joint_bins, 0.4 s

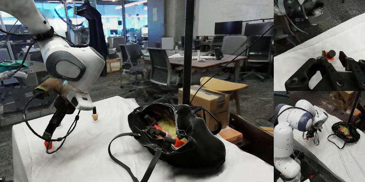R joints 12 21 6 -127 26 119 26, 373 217 75, -53 27 -80, 46 89 -1, 38. Camera 319 -477 421, 51 80 -31, 84 -55 -4

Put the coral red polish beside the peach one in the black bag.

128 128 128 127 128 129 128 113
